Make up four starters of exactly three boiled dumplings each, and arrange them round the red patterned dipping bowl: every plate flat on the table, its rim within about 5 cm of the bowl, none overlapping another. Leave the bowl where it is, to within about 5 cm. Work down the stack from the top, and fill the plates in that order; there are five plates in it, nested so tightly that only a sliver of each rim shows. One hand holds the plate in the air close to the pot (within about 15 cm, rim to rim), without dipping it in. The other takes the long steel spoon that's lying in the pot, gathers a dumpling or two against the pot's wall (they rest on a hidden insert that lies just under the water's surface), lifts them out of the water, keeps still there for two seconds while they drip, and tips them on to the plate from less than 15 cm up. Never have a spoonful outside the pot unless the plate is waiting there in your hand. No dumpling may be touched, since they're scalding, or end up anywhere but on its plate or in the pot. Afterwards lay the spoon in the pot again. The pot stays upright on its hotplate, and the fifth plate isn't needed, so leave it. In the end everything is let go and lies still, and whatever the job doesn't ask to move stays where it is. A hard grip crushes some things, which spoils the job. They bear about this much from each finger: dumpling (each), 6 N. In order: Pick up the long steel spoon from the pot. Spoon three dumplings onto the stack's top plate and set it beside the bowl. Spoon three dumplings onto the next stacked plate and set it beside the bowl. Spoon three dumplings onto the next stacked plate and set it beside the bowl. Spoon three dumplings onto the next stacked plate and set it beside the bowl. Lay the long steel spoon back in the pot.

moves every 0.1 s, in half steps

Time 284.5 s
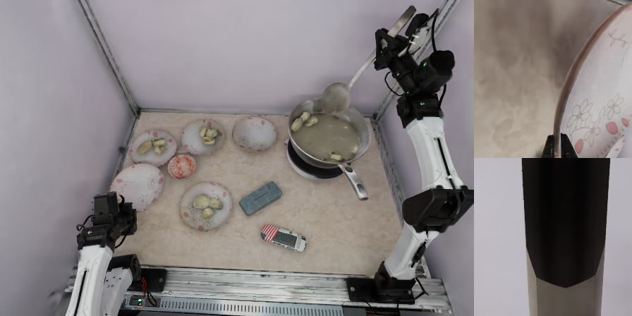C557 R601607423462474589591508541009 L410717337497581559495441581003

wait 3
L498502496
L500502496
L500502496
L500502496
L498502496
L500502496
L500502496
L500510496
L496518496
L496538498502500500498
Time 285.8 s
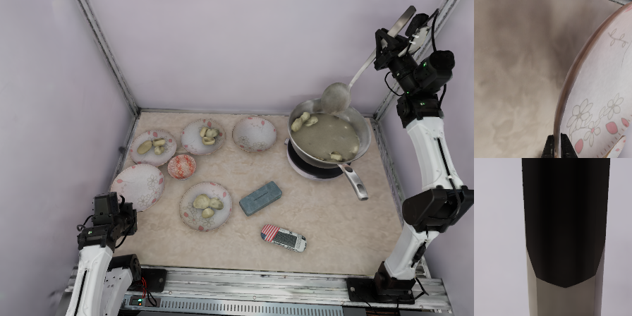C557 R601607423462474589591508541009 L410719337497582558495442582003

L494550500
L496538506508500500498
L499526514510502502498
L499514520512502501498
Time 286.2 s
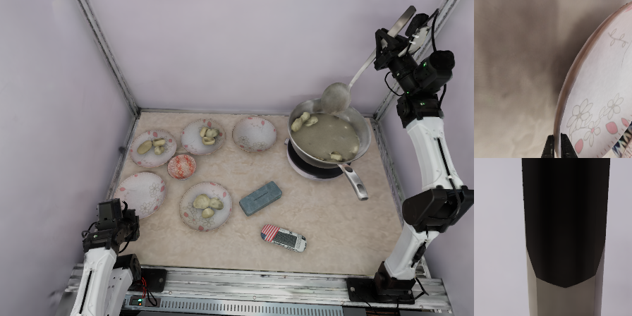C557 R601607423462474589591508541009 L409728334497583555494445583003

L499514522512502501498
L499514518510502502498
L499512514508502502498
L499508512508502500498
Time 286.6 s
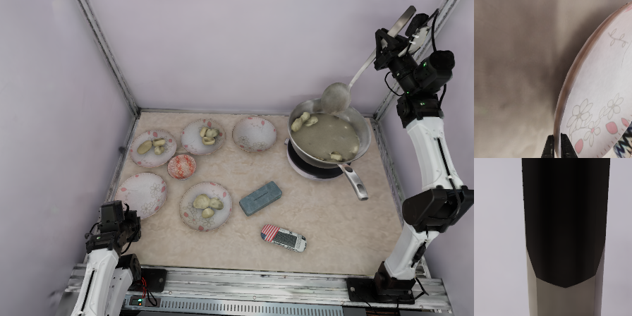C557 R601607423462474589591508541009 L409731335496582557495443582003

L500508510506502500498
L500508510
L500506510
L500504508
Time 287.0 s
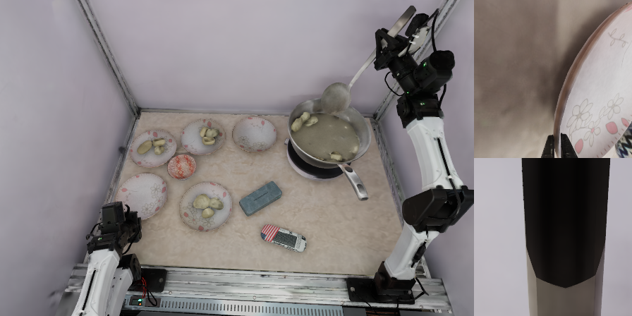C557 R601607423462474589591508541009 L409733335497582557495443582003

L500506506504500500498
L500506504
L502506502
L502504502
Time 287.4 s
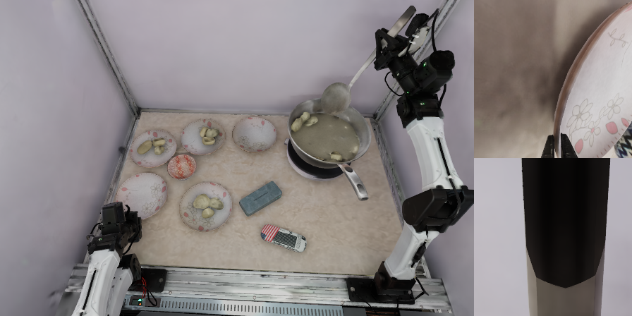C557 R601607423462474589591508541009 L409733336496581558495442581003

L502504502
L500504500
hold
hold
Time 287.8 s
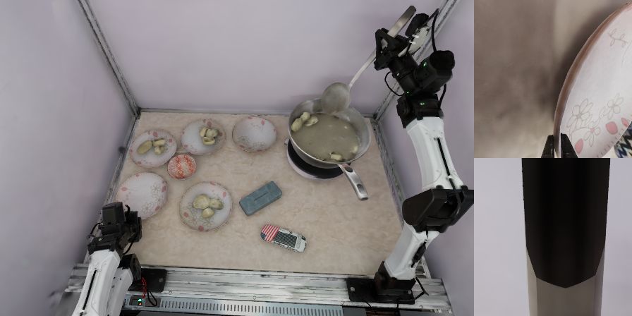C557 R601607423462474589591508541009 L409733336496581559495441581003

hold
hold
hold
L500502498498500500522
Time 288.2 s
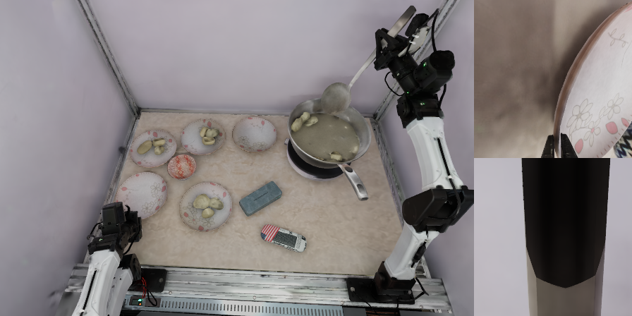C557 R601607423462474589591508541009 L409733336496580559495440580004

L500502498498500500522
L500504496496500500518
L503512484490500498500
L503516482488500499500
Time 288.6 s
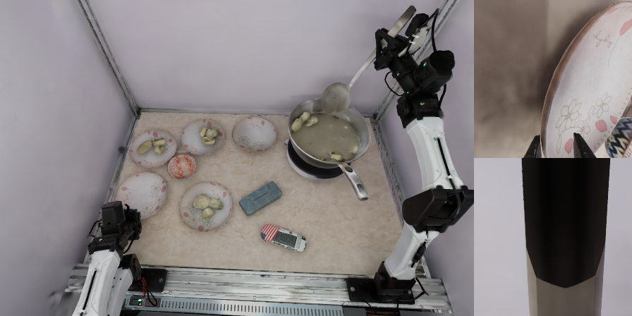C557 R601607423462474589591508541009 L409731338496578562495437578023

L503516482488500499500
L503514482490500498500
L501512486490500498500
L502512492494500498500
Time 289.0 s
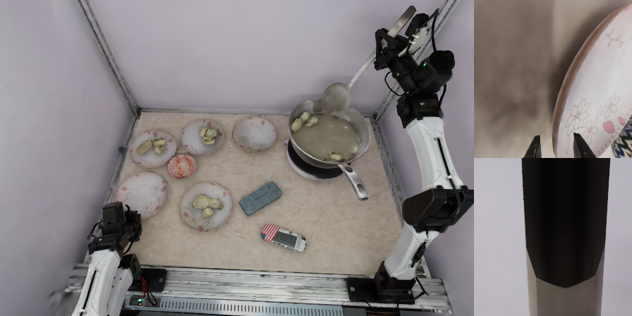C557 R601607423462474589591508541009 L409733336496581559495441580023

L500512500
L498512508
L499512512
L497508514
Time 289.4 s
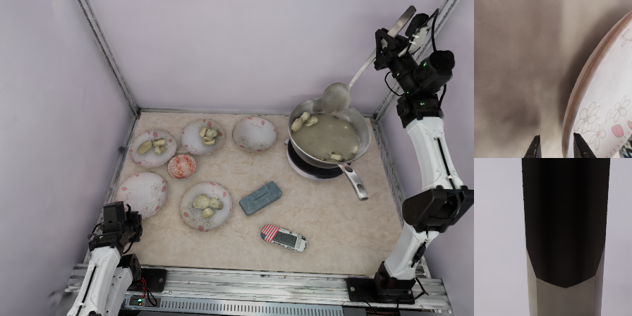C557 R601607423462474589591508541009 L409735336497583556494444583023

L499504512506500502500
L498500510508500502500
L498500508506500502500
L498502508506500502500
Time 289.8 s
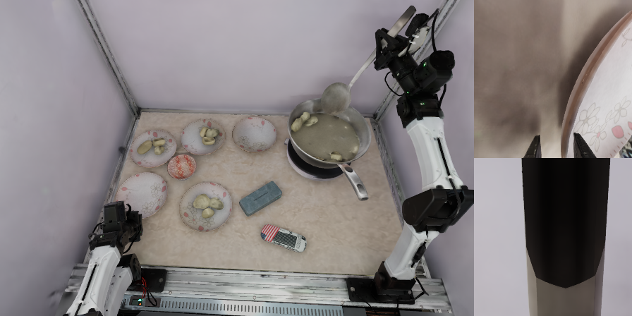C557 R601607423462474589591508541009 L409735337497582557495443582023

L498500508506500502500
L498500506
L498498506
L498498504
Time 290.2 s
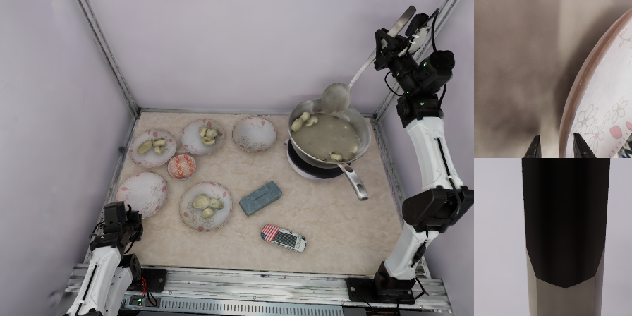C557 R601607423462474589591508541009 L409735337497581558495442581023

hold
hold
hold
hold
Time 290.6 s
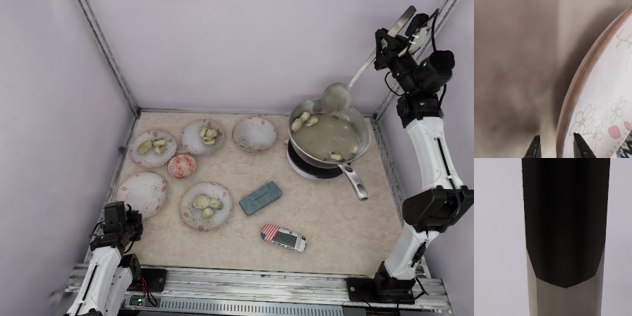C557 R601607423462474589591508541009 L409735338497581559495441581023

L500500498500500500477
L500500498500500500477
L500500498500500500488
L500502496
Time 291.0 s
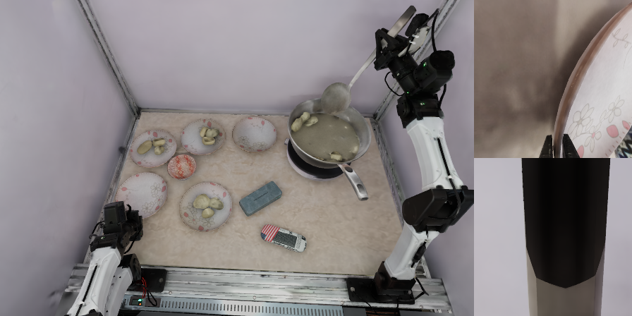C557 R601607423463474589591508541009 L409735338497580560495440580005

L502502496
L502504496
R516508505498506504492 L500502496
R533516511494512506492 L500502496
R559528519488520511492
R583538524485528513492 L502502498
R591540526483532515492 L500502498
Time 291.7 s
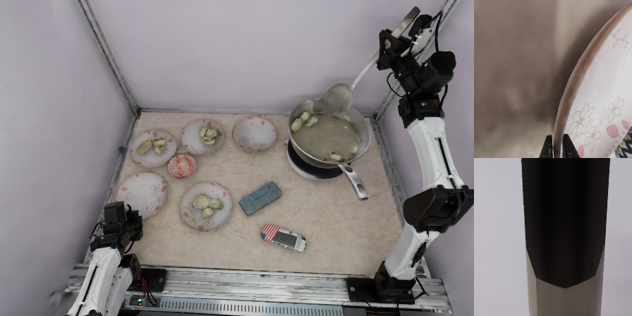C557 R607609424470475592593511534009 L409735338497580560495440580005

R599548528481534517492 L500502498
R597552528479534519492
R591554526481532517492 L502502498
R581570524481530517492 L500494502
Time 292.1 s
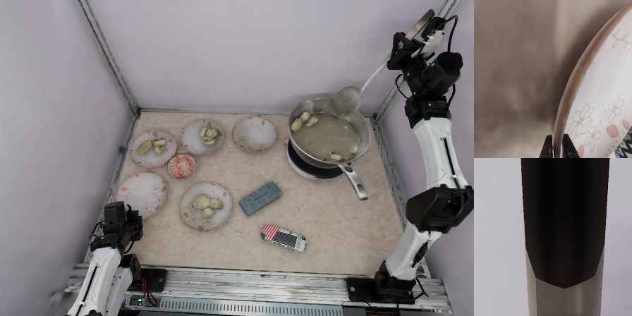C557 R619613427485480597597518518009 L409735338497580560495440580005

R571584525481526515492 L498486506502500500496
R541596520485518513492 L497462512506500502496
R516580507492512508492 L497438518510500502496
R498554496502508506492 L497410518510500502496
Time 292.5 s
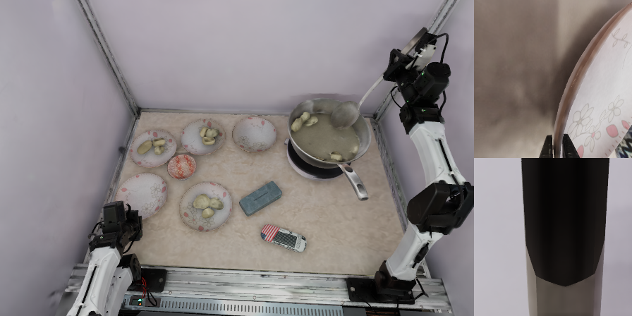C557 R625631431494492599596526508009 L409733337497582558495442582005

R489526488510506502492 L497386524512500501496
R491496486514506499492 L495390530516500503496
R486504491512504497492 L508386534518506503496
R484514495508504498492 L520382541520512503496
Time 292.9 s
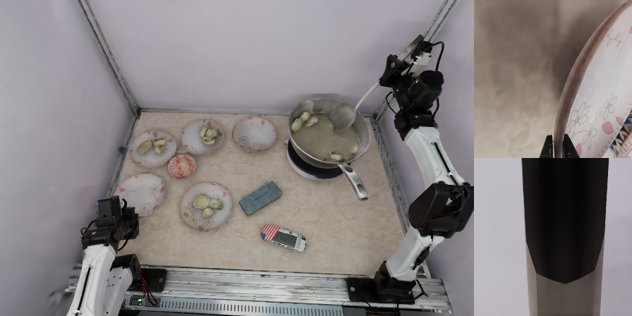C557 R623633429495488599596527508009 L410725335498585553495447584005

R488514497506504498492 L518392543522512503496
R490520506502500498492 L535392554524518503496
R491528514498494500492 L549398560524524503496
R493532516496492502492 L561402559522528501496
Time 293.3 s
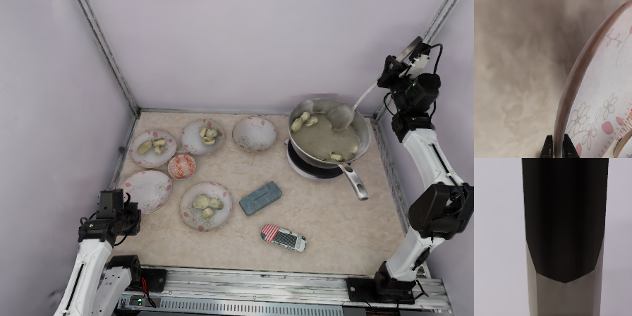C557 R622633428496486599596527508009 L417717336504587550506450586005

R491538532494482506492 L571398565524532499496
R492542548492474510492 L571396569528530497496
R491546556491468512492 L569400567528528497496
R497554564485464517492 L577402571530532495496
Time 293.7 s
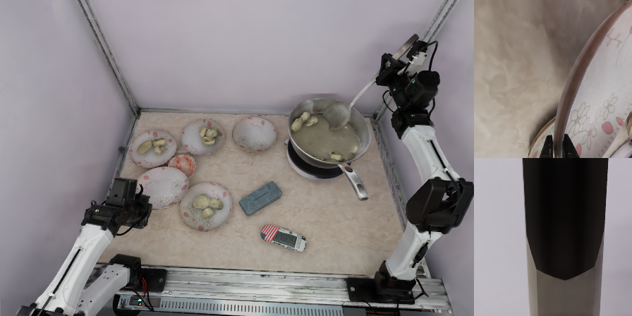C557 R621634433486486598594530518009 L427712339513588545521453586005

R497562564481462519492 L583408574530532493496
R495562562481466519492 L577416571528530493496
R489570561479468521492 L585422574530534491496
R487574559477470521492 L592424578532536489496
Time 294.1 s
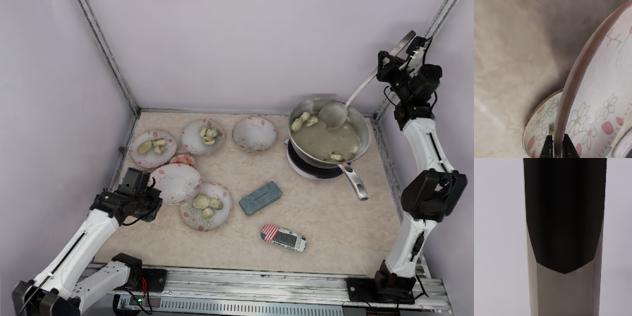C557 R620637440473489596588538530009 L437709342518590540534457583005

R486574553477474519492 L590424578533536486496
R478574539475480517492 L600422584535540484496
R469572525475484513492 L608418587537542480496
R471564517478488509492 L590418582539534480496
